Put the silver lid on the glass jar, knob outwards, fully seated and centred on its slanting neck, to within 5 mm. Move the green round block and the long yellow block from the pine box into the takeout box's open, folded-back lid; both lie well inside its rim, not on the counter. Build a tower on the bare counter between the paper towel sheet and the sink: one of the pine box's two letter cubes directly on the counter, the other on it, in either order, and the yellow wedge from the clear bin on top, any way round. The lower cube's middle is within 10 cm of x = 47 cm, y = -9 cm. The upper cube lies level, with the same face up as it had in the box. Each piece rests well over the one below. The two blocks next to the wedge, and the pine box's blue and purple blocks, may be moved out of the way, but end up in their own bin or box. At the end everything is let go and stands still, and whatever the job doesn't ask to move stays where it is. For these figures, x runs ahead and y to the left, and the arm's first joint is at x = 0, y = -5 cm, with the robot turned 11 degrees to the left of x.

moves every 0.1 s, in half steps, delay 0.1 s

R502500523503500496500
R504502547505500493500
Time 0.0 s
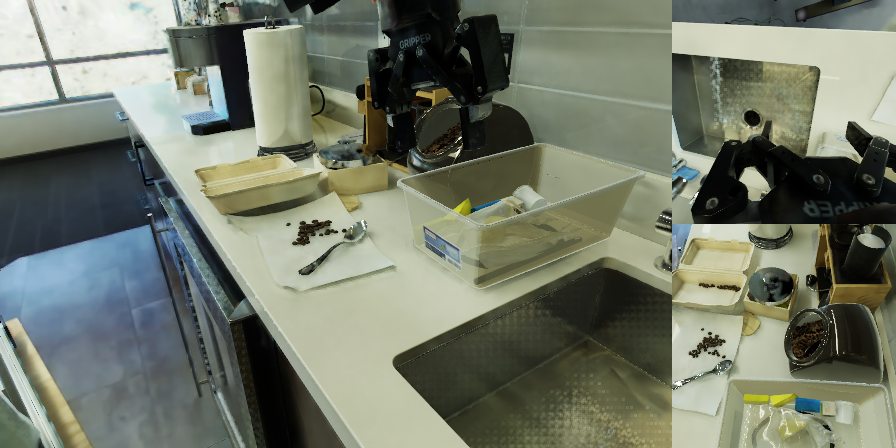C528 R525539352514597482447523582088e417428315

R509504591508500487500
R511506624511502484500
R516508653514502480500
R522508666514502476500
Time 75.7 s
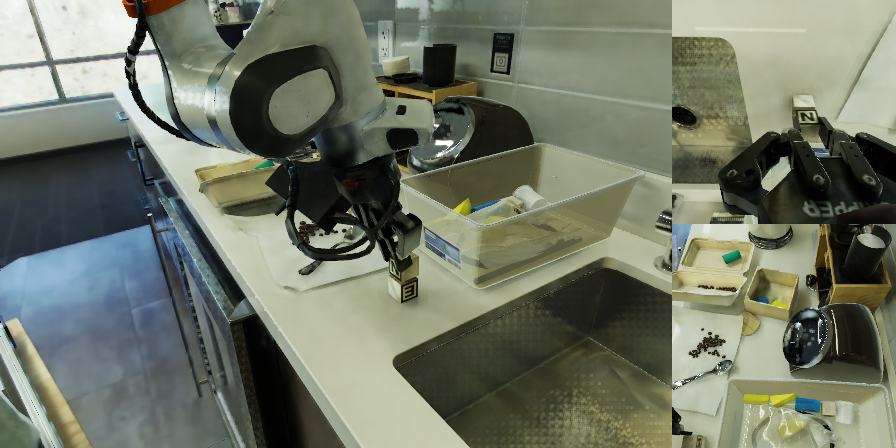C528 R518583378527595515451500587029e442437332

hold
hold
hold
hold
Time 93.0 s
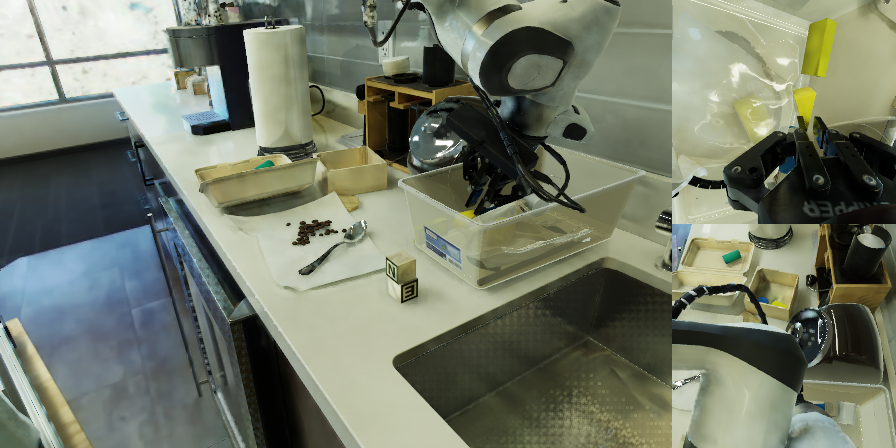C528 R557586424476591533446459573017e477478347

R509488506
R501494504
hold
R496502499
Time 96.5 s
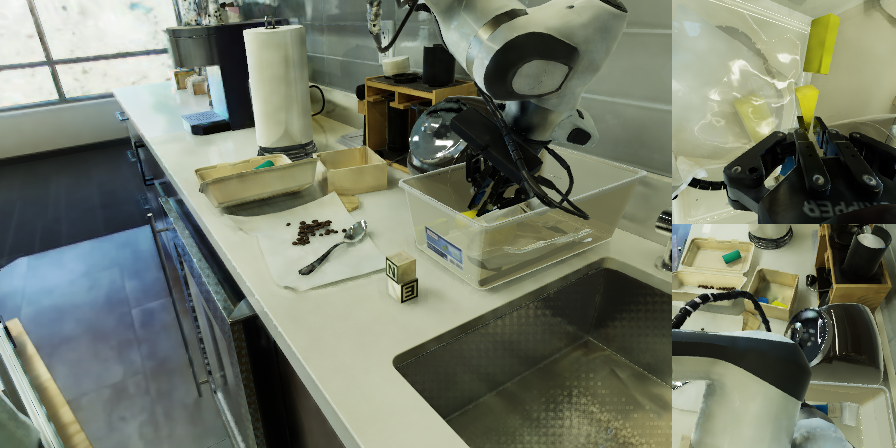C528 R557587423476591534446459574017e477479347

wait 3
R498504500
R496506497498500502500
R496510497
R494512497
R496510497
R496508497
R496508497
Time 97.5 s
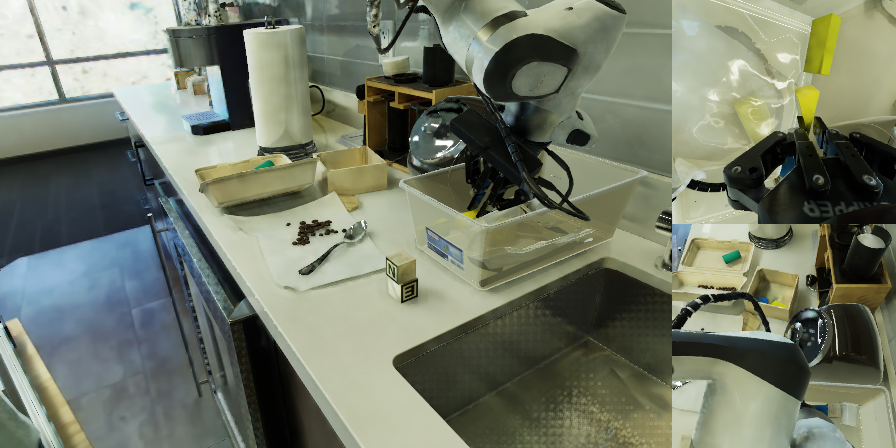C528 R557588423476591533446459573017e477479347

R496506497
R496506497
R498506498
R498506498
R498506498
R498504498
R498504498
hold
R500502498500500502483
R500502498500500502483
R500502500500500502486
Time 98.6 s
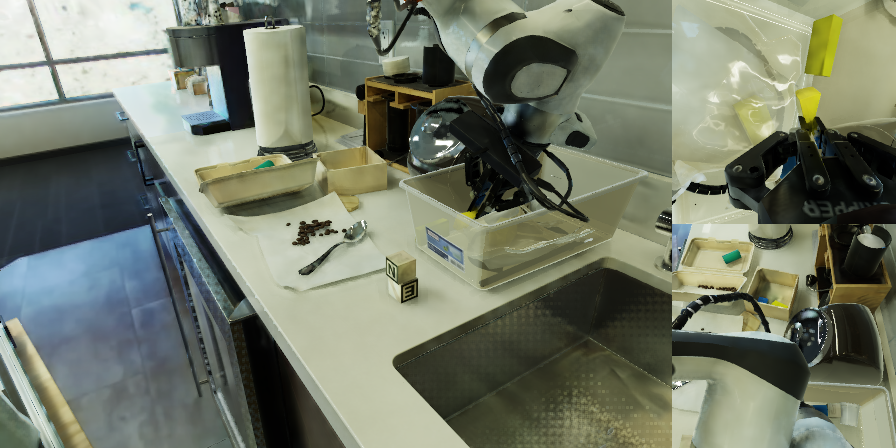C528 R557589423476591533446459574014e477479347

R500502500500500502486
R500502500500500502486
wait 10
R499496496
R497490493
R500476490
R500464488
R503442484
R505420483
R504384478
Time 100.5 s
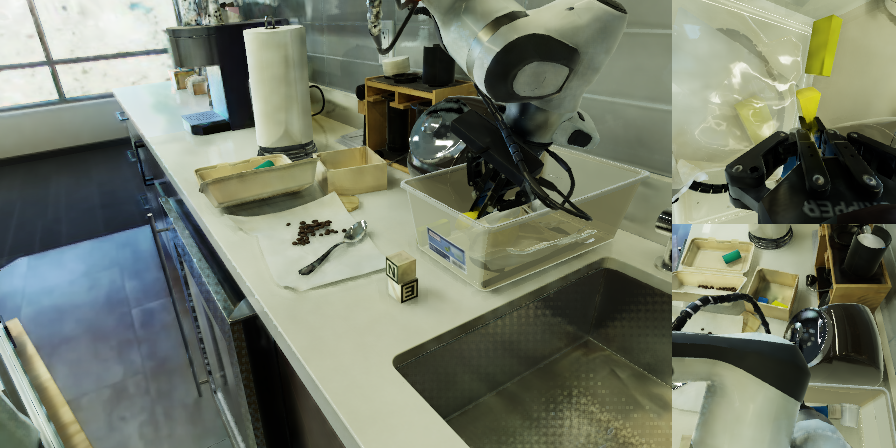C528 R558587421476592532446460574014e477477347

R500356476
R469348456
R437350439
R396372417
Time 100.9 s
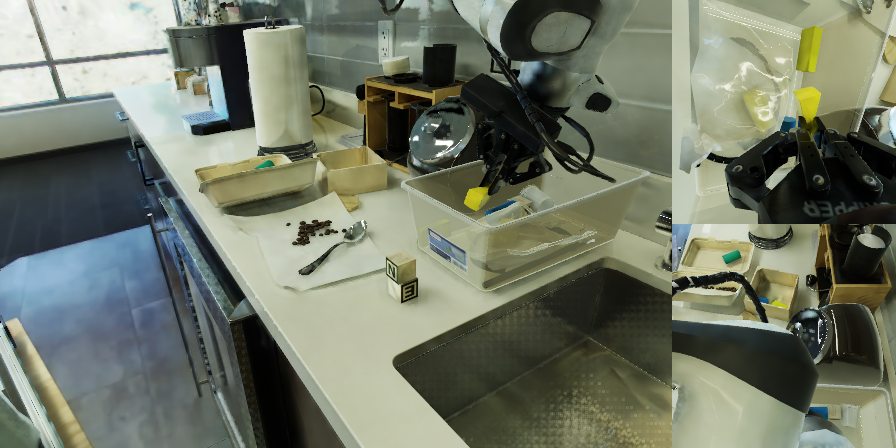C528 R559572417477592532446460574014e473469343

R367388402
R351410387497504495490
R346426378493512483490
R351448373487520471490
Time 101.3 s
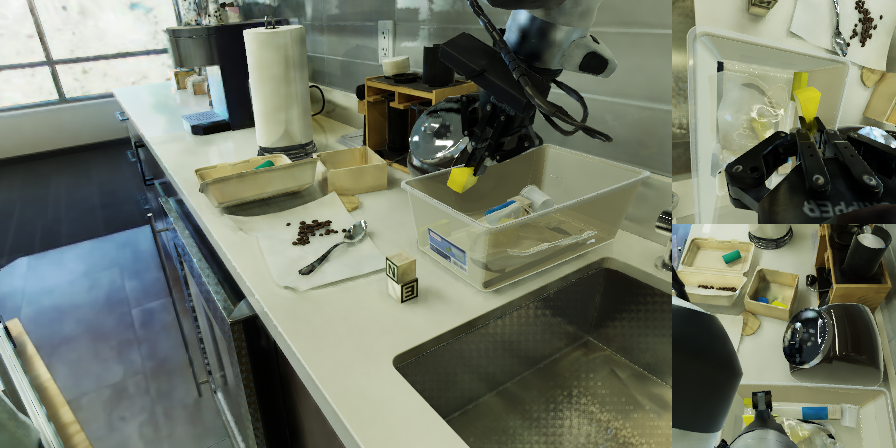C528 R546561403478593529448464577014e461451336

R352466369482526464490
R372494385483524469490
R392516408486518475490
R423536438493510483490
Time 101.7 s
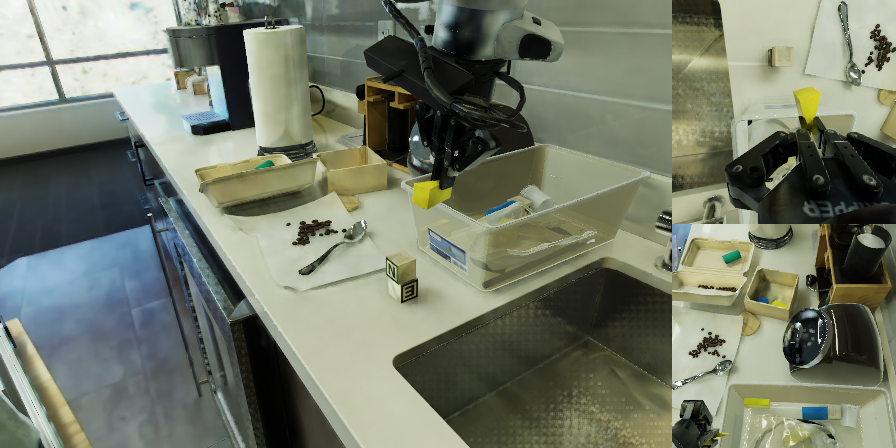C528 R530561386494597522453478585014e444437329

R452550459498506489490
R473550477501504492490
R488544490
R498524502
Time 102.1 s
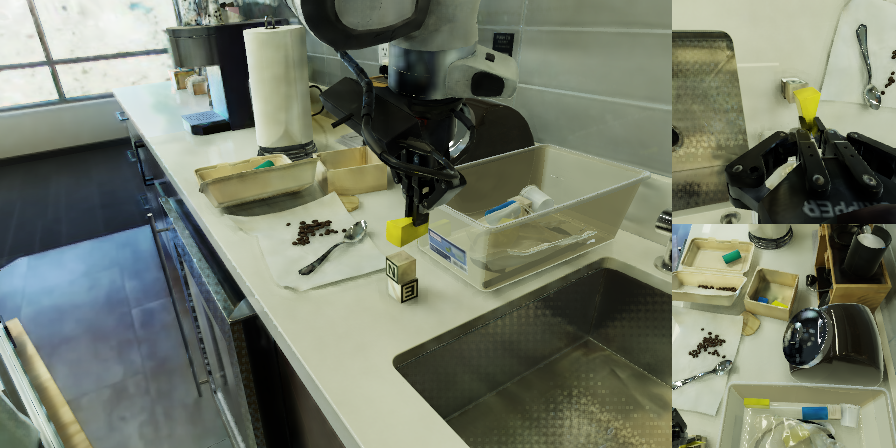C528 R524571380498598519455483587014e440435328

R503508509
R504494513507498497490
R506488513507498497490
R506486513507498497490
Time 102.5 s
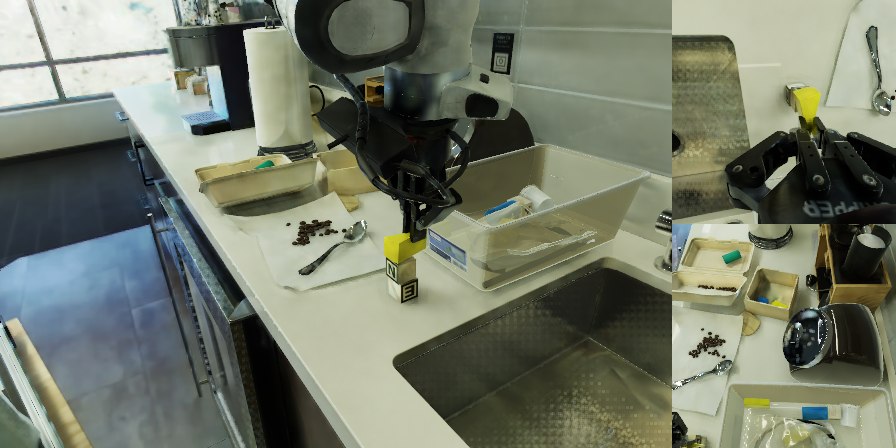C528 R523574379499598519455483587014e442436329

R504486513
R502488511
R501488508
R499490504
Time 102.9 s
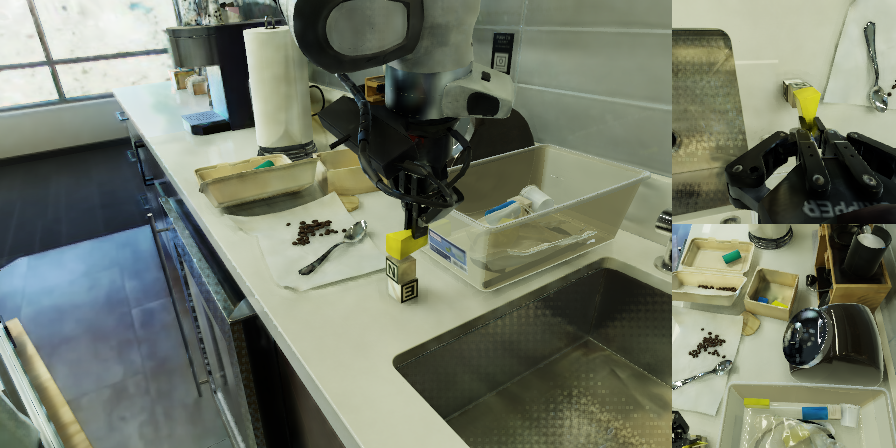C528 R524573381500598521454481587014e442436329

R498494502
R496496499
R496500499
R494500497
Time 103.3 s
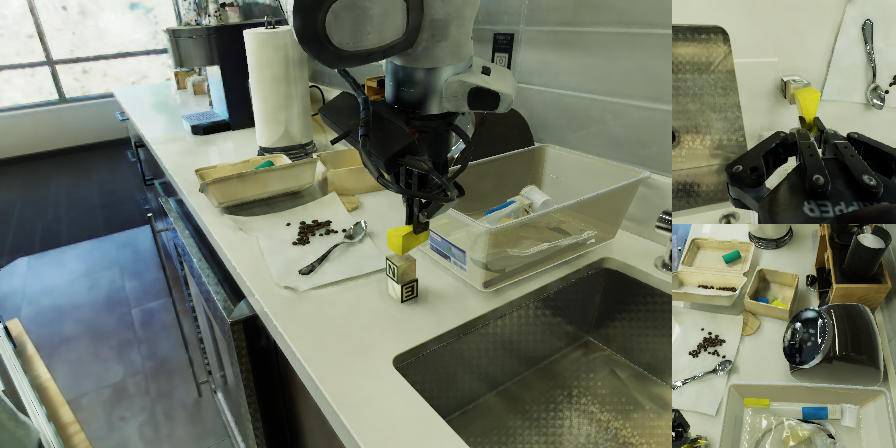C528 R524572381500598521454481587014e441436329

R494502497
R494502497
R494502497
R496502497
R496500497
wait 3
R492502497
R485504495
R485508495
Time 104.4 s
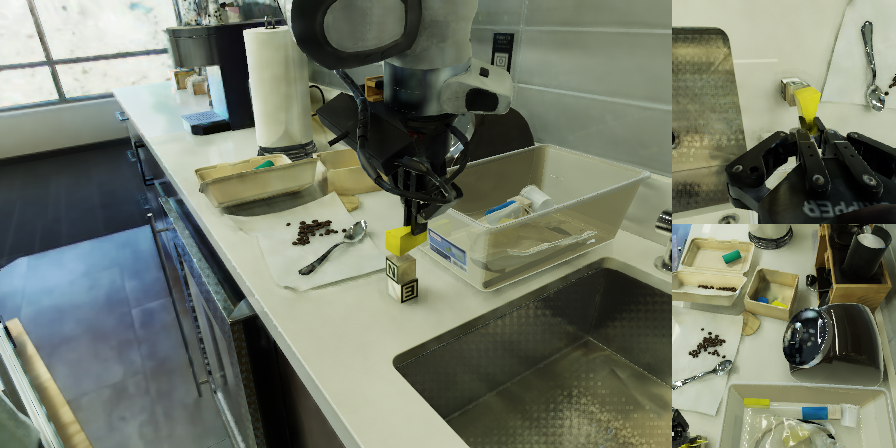C528 R523572381500598521454481587014e441436329

R490510496
R498508498
R502504498
R506504501
